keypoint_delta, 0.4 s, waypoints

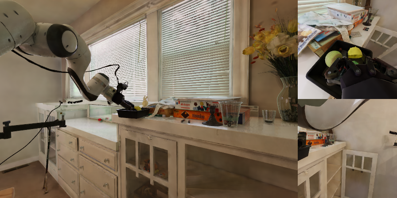R -83 107 927, 82 56 -11, -11 -3 -99, 57. Camera 152, 0 4 100, 100 1 0

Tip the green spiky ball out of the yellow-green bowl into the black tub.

R502492498502490458509495539
